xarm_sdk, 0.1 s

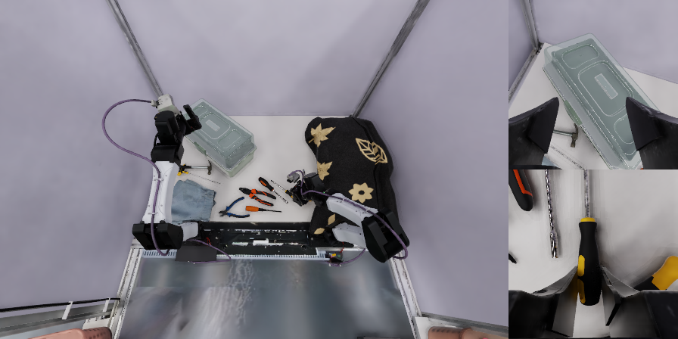R 204 -163 23, 40 47 -79, 74 -68 -3, 28. L 397 325 373, 96 12 -24, 19 -95 25, 86. Camera -177 29 982, 49 2 -87, 1 -100 -2
right.set_servo_cartesian([203.6, -163.1, 22.9, -178.0, -38.1, 46.2])
right.set_gripper_position(281)
left.set_servo_cartesian([397.1, 325.0, 372.8, 134.2, -69.5, 55.0])
left.set_gripper_position(850)

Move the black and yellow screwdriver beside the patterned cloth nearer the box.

right.set_servo_cartesian([215.0, -158.0, 24.0, -179.8, -40.7, 46.8])
right.set_gripper_position(0)
left.set_servo_cartesian([397.1, 325.0, 372.9, 134.0, -69.6, 55.2])
